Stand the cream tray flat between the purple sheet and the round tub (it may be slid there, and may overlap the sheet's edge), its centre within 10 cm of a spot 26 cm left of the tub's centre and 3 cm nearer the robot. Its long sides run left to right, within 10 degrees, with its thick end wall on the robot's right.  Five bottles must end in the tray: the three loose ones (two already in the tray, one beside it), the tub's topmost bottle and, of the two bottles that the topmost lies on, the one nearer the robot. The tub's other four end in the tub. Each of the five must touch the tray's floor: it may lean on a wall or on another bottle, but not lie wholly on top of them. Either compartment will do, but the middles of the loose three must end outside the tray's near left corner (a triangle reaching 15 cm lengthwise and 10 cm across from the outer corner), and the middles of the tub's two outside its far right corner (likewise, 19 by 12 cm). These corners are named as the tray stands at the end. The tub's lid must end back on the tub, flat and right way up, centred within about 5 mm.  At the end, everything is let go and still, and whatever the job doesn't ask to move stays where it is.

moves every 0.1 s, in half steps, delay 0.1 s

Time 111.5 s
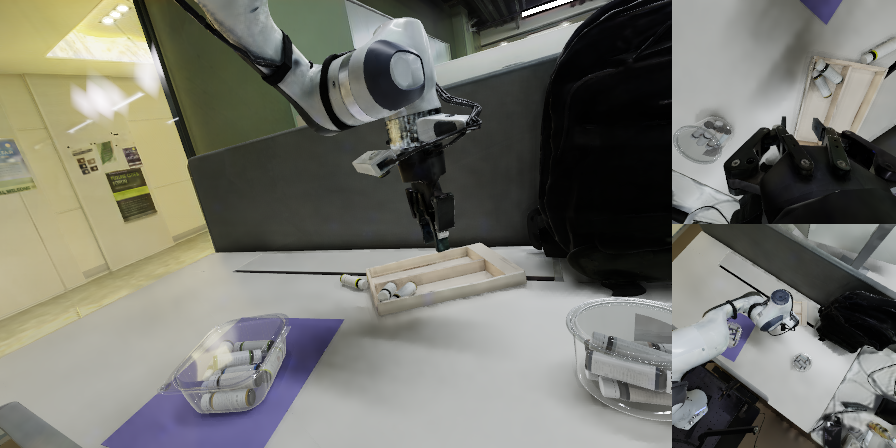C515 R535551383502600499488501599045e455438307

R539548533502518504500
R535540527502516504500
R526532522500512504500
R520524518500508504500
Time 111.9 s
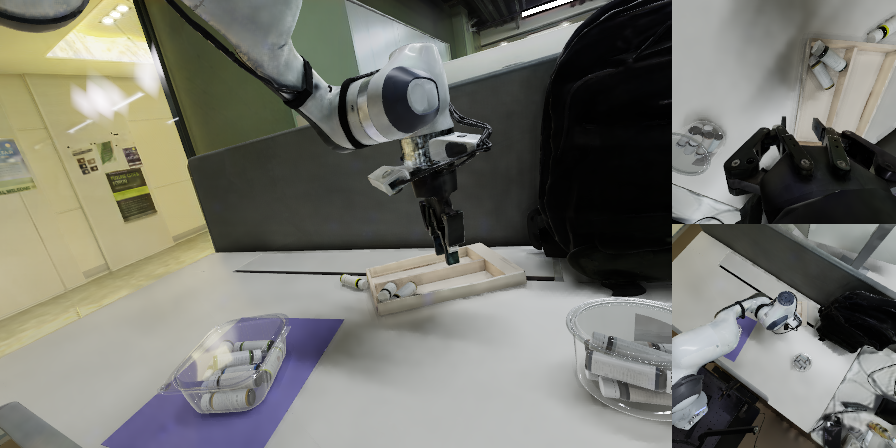C515 R540559386501600499495501600045e459447310

R513518515500506504500
R509514513502504504500
R509514509502504504500
R507512509502504504500
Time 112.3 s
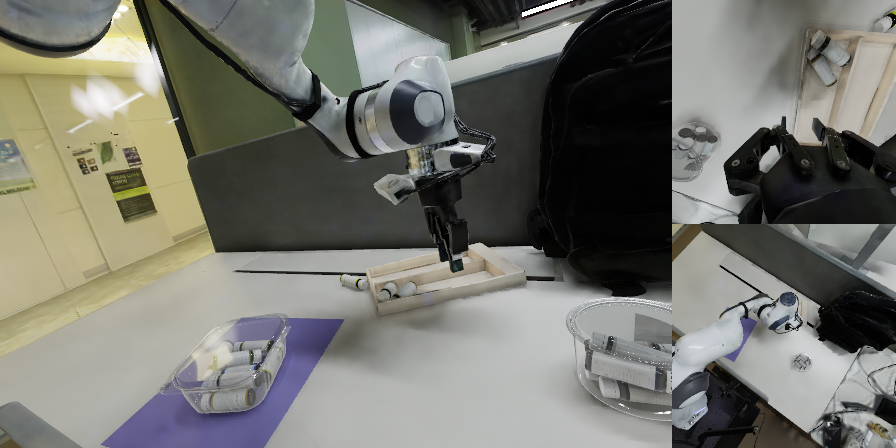C515 R542563387501600499495501600045e460452311

R509514509502504504500
R507508509
R507504509
R505498510
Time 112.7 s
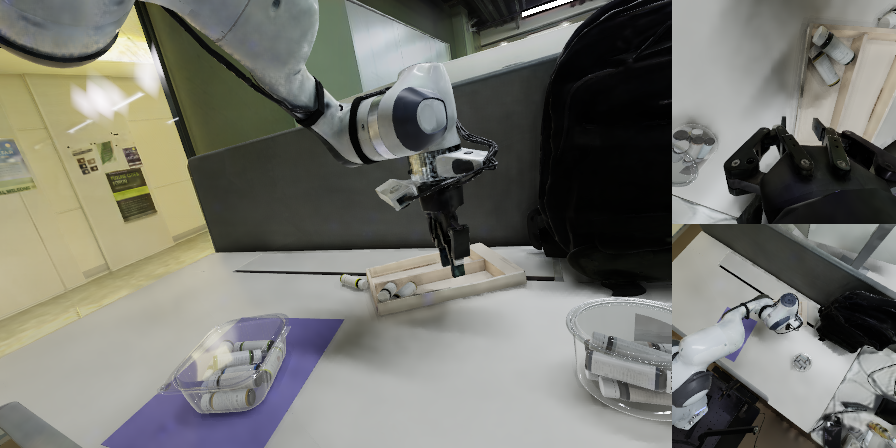C515 R542566387501600499496501600045e461454312

R505494510
R505494508
R503494508
R502496504
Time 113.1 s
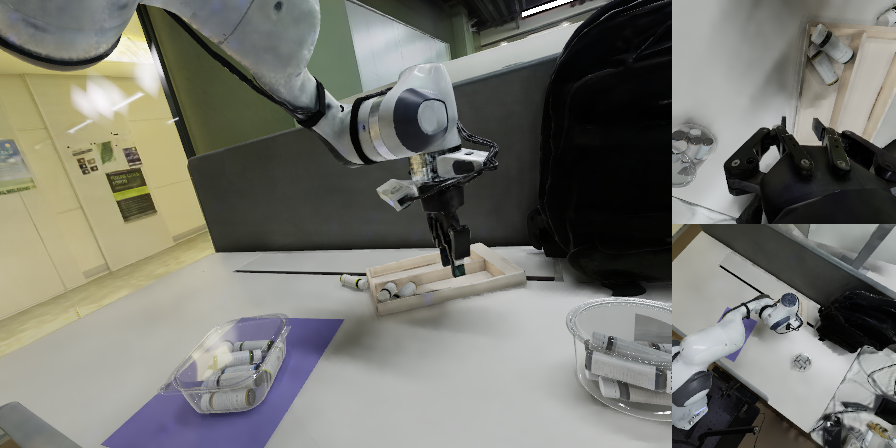C515 R542566388501600500496500600045e461454312

hold
hold
hold
hold
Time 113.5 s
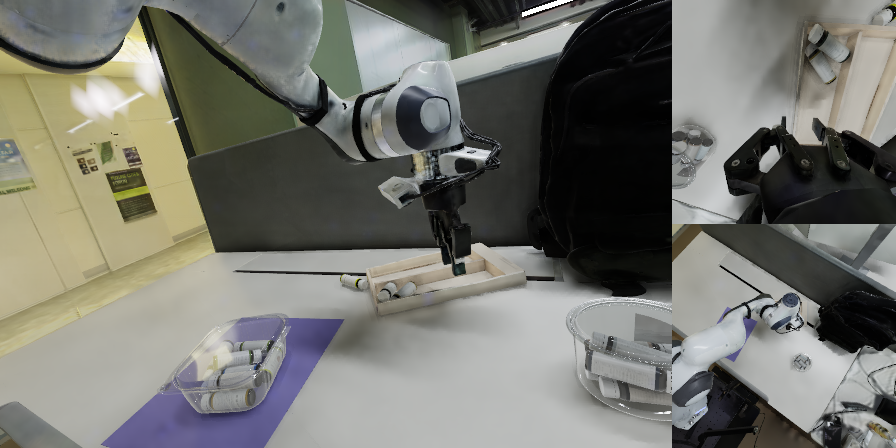C515 R543565388500600500497500600045e461455312

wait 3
R494516499500502500500
R490534497500504500500
R490534497
R492540499
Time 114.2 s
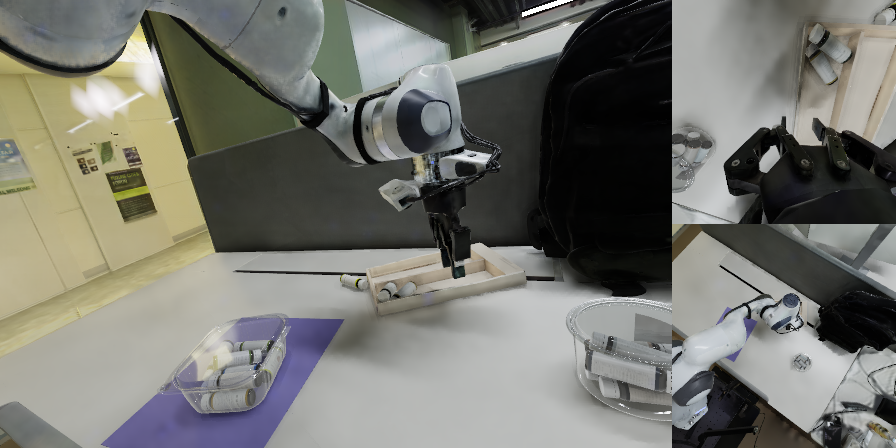C515 R542567388499600500498500600045e462456312

R494538503
R496534504
R499530506
R501526508502502496500
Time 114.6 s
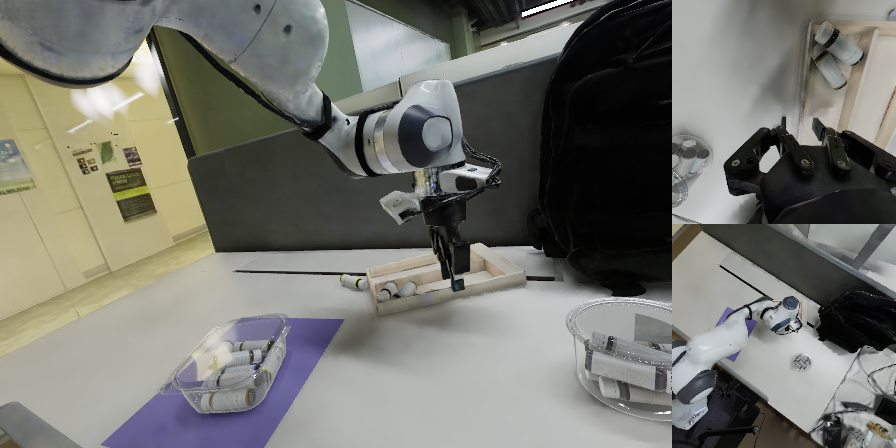C515 R541573387497600499498501600045e462458313

R501522508502502496500
R503522510503502494500
R505522512503502494500
R505522512503502494500
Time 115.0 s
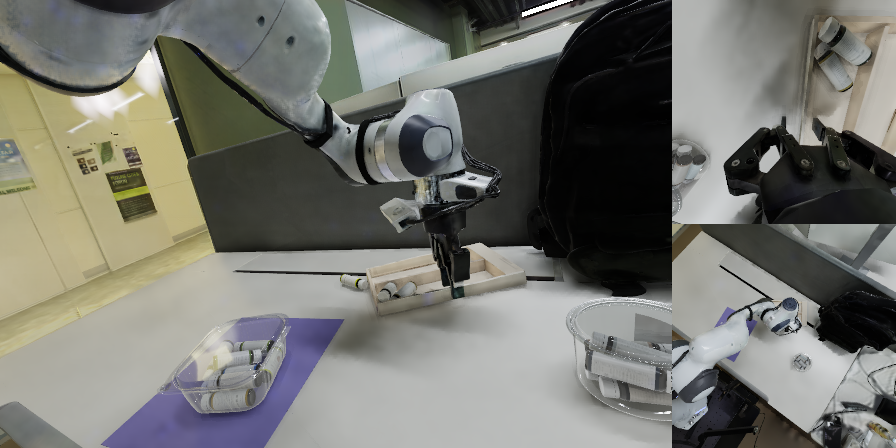C515 R540576387497600498499502600045e462460313

R505516510504502496500
R507510509504500496500
R507504511504500496500
R507502511503500494500
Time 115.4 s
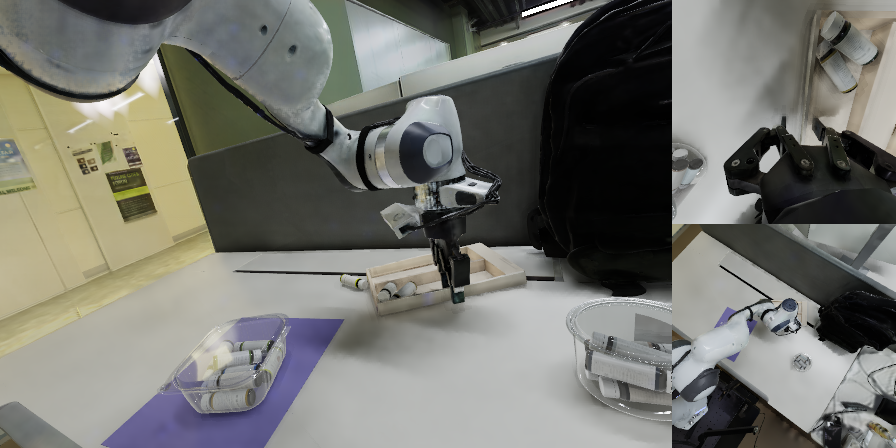C515 R540578387497600498499502600045e462461313

R507502509504500496500
R505502510
R503504506
R502504504
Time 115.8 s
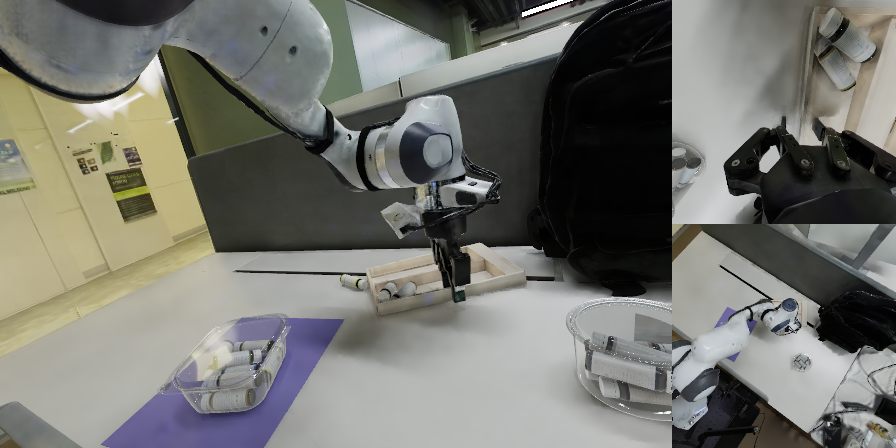C515 R541578387498600499499501600045e462462313

R500502502
hold
hold
hold
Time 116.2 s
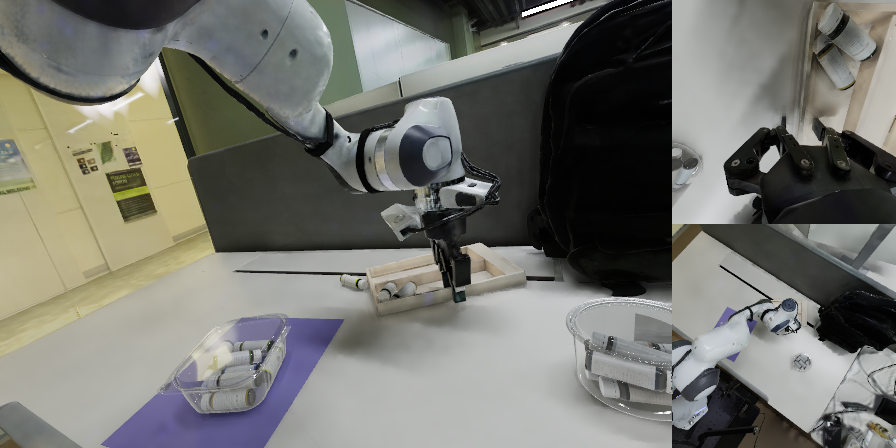C515 R541578388499600500499500600045e462462313

hold
R498498498500502500460
R498498498500500500460
R498498498500500500460
R498498498500500500466
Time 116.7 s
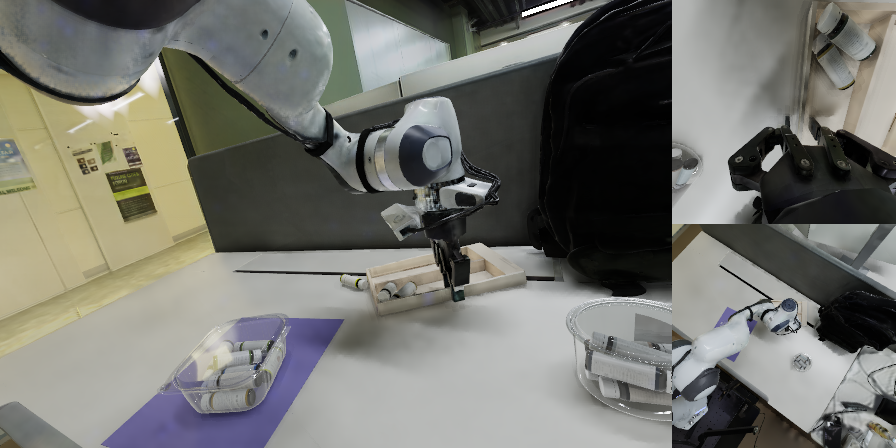C515 R541578388499600500500500600030e462462314

R498498498500500500475
R498498496500500500484
R498500496498500500492
R498500496498500500495
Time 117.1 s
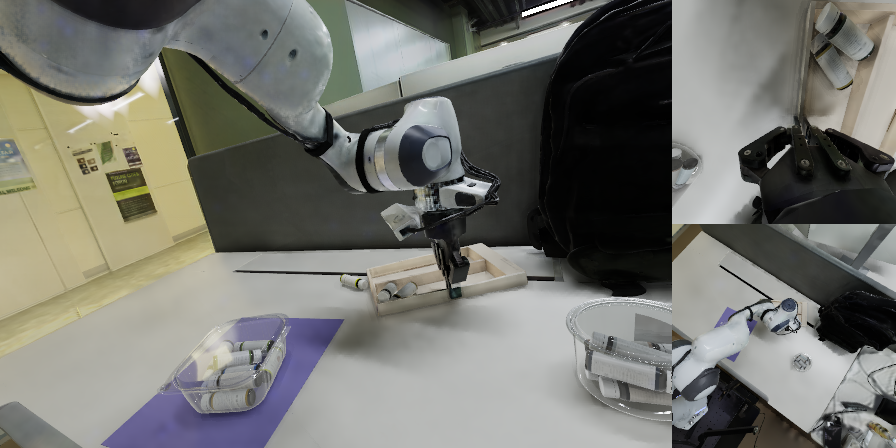C515 R541578388500600500500500600006e462462314

R498500496498500500495
R498500496498500500495
R498500496
R498500496
R498500496
R498500496
R502474496498504500495
R506450495500510500495
R509420491500516500495
R509394489500518500495
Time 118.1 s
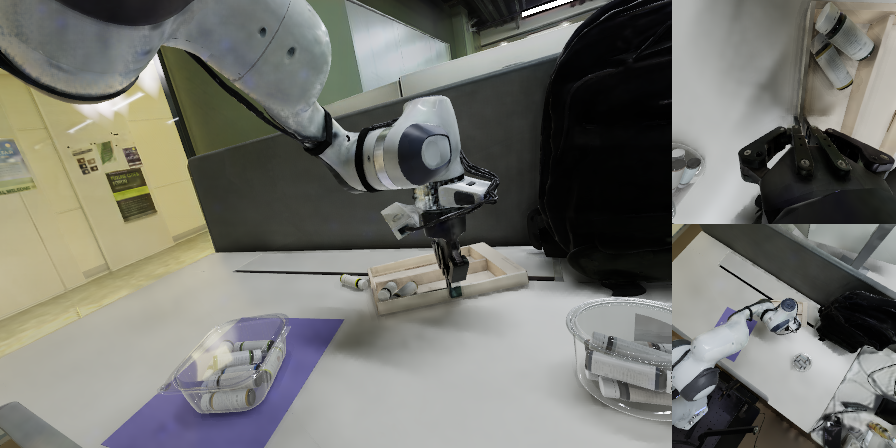C515 R542577388500600500502500600006e462460313

R487406465500520502495
R463430443500520504495
R448456433500518504495
R439474425500518502495
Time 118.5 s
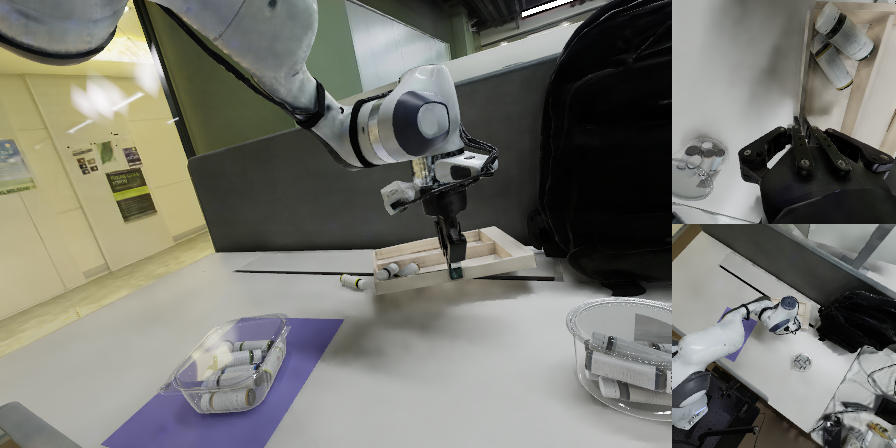C515 R541567384500600499512501599006e460451311

R437480424502518500495
R437482428504518500495
R437478428504518500495
R437476426506518499495
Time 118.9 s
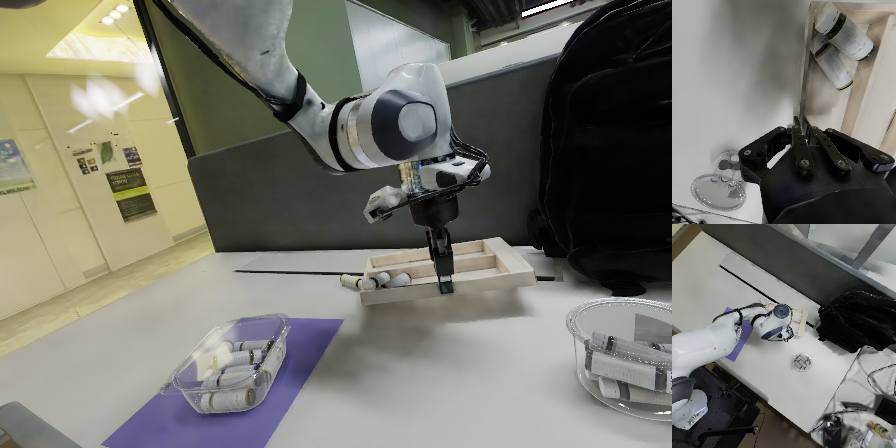C515 R533567372499600497521503598006e455440308

R441474431506516499495
R441474431506516497495
R441474431506516497495
R446474437506516497495
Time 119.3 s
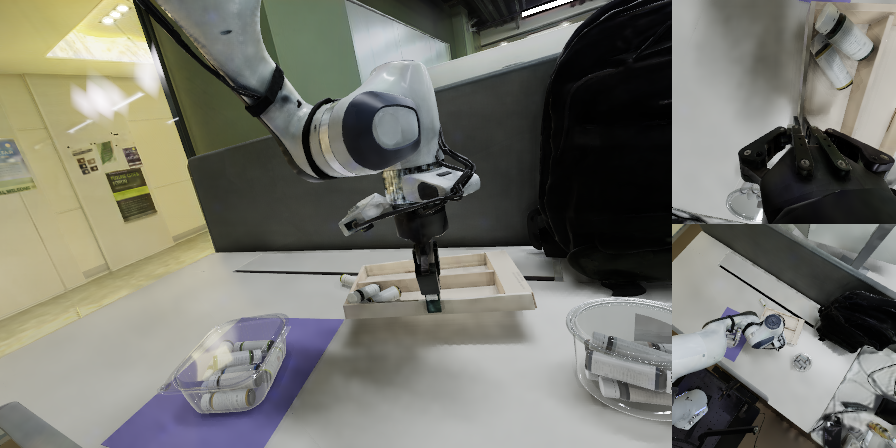C515 R524567360498600497530503595006e450430304

R444474437506516497495
R446474437506516497495
R450474442506516495495
R450474442506516495495
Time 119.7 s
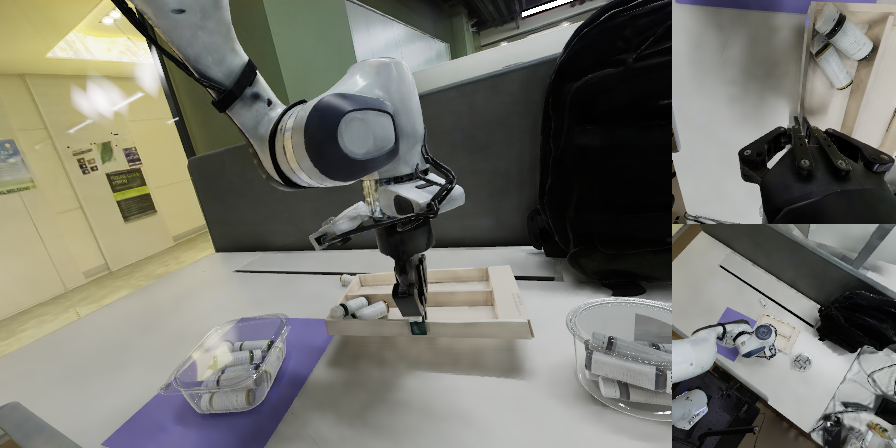C515 R515567348498600497538503593006e446423300

R448476443506518495495
R453476446506516495495
R457492450508516495495
R464504459508514495495
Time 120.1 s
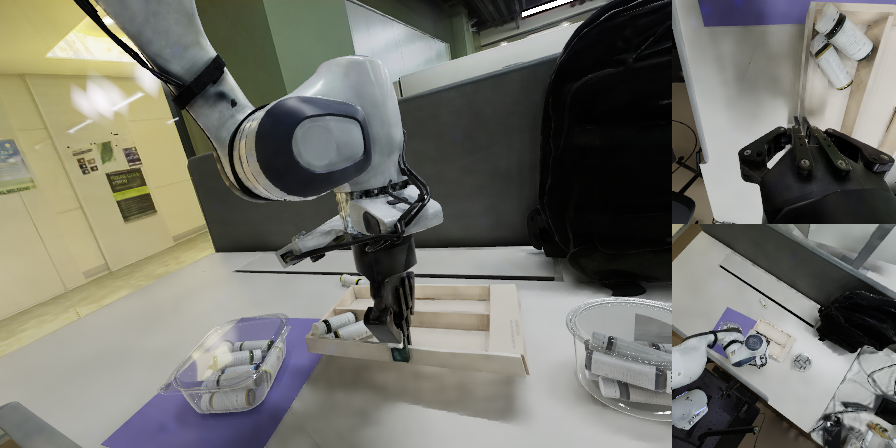C515 R507567337498600497546504589006e442417295

R478506476508510495495
R491516491506506495495
R503518506506502495495
R510522517506500495495
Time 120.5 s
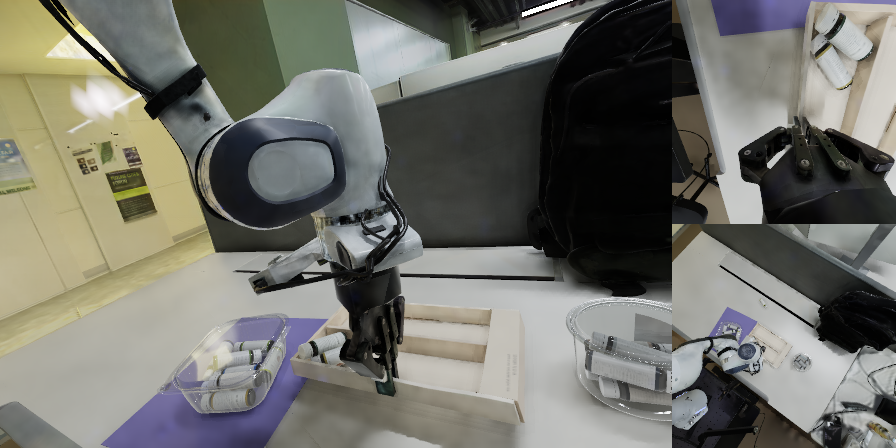C515 R500571329498600497551504586006e440416294

R514520523506500495495
R518524524506498495495
R522524526506498497495
R524522526506498497495
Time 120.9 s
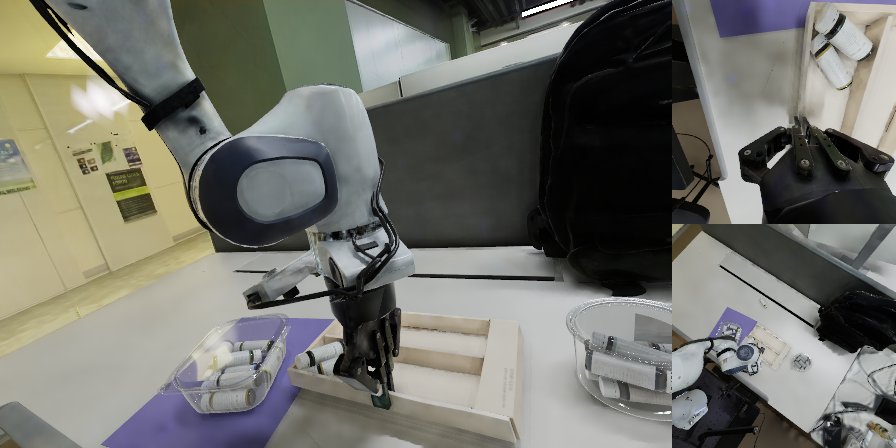C515 R499574328498600497552503585006e441417295

R527522528508496497495
R529520529508496495495
R531520529508494495495
R529516529506494497495
